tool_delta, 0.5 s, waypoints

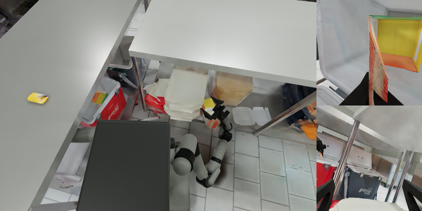R 280 871 475, -75 -44 49, 64 -32 69, 89. L -495 948 639, 32 83 45, -26 53 -81, 1. Camera 1449, -2 88 47, 100 2 0

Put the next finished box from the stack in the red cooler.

R500500500500500500501 L511502516497494520499
